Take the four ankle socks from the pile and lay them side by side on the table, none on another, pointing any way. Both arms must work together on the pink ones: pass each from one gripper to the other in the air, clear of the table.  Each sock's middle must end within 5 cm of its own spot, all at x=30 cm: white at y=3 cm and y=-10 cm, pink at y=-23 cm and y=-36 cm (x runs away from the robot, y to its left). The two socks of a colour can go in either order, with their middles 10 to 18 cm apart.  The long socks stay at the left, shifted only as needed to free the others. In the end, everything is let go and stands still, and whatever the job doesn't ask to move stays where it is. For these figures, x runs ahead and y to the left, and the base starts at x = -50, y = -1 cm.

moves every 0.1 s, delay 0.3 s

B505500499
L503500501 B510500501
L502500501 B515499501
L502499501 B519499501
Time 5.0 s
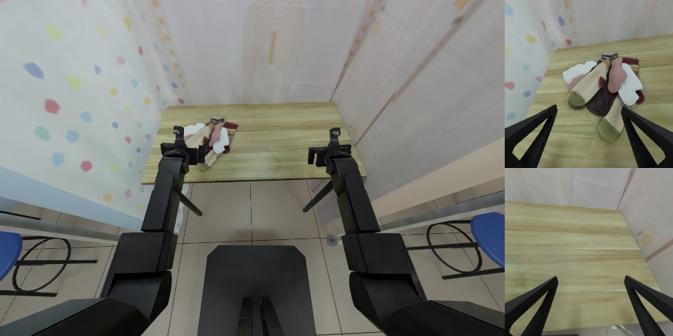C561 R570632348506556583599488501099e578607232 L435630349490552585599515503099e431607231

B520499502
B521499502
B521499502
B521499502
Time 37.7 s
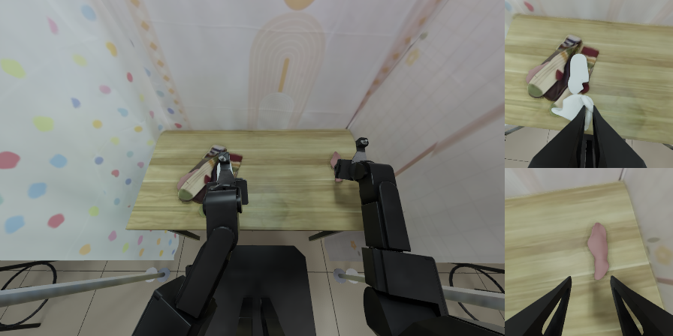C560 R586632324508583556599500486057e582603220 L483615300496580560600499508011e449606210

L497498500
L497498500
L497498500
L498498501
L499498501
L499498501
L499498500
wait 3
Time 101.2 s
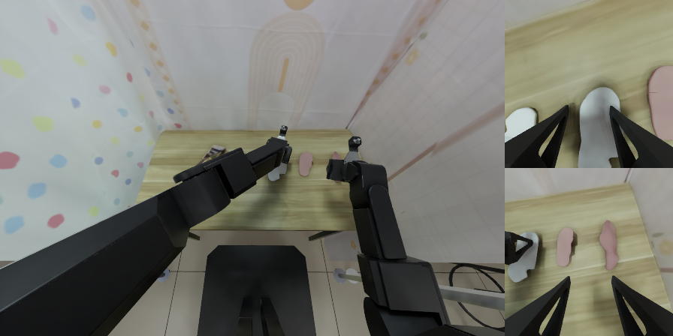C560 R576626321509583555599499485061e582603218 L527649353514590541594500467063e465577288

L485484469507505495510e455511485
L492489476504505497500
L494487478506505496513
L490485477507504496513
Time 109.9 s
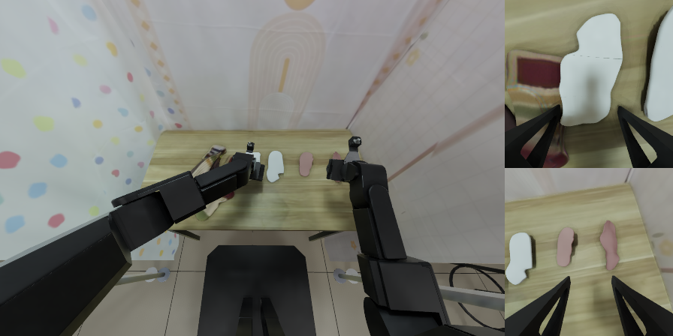C560 R576626321509583555599499485061e582603218 L495654330506597525598499480088e434585277

L498491499
L498481499
L502471500502501499506
L503465504504502498506
L504458508509502497505
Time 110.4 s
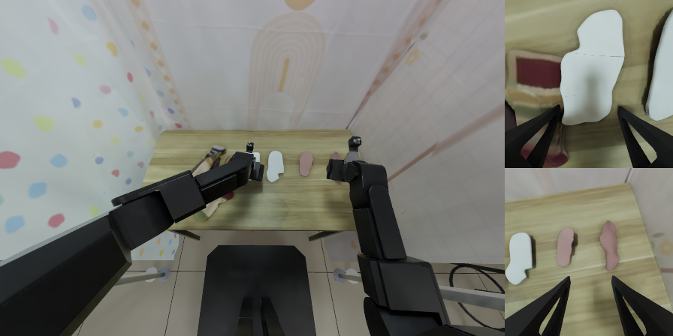C560 R576626321509583555599499485061e582603218 L494654329504598522598500482088e434584278

L505455506513502497500
L506454498516503496500
L507454495519504495500
L508455491519504494500
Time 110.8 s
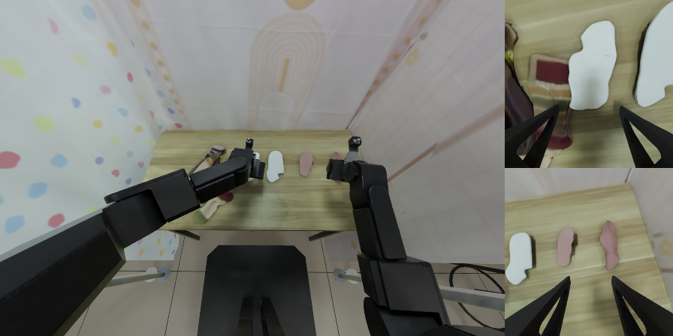C560 R576626321509583555599499485061e582603218 L494645328504597525598501482094e431583279

L508458486518504494500
L507474486510503495500
L504488489503502496500
L501494497
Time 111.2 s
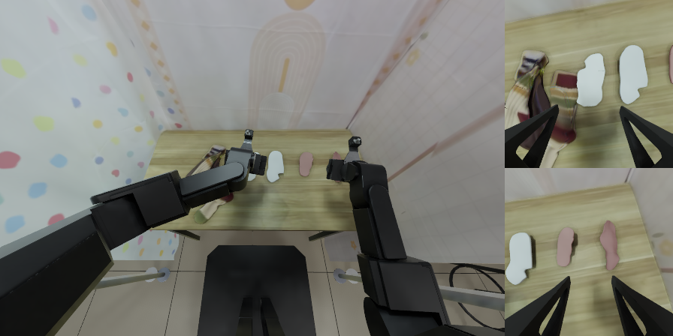C560 R576626321509583555599499485061e582603218 L495629328507588547598502481094e426581278

L500495497
L499495497
L499495497
L499496498
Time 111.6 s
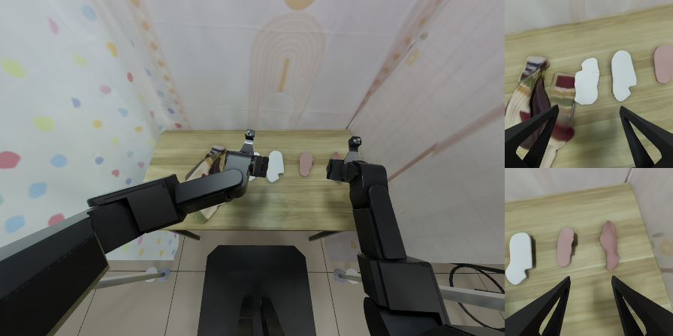C560 R576626321509583555599499485061e582603218 L496625326510585551598501479094e424582276

L500496500
L500497500
hold
hold
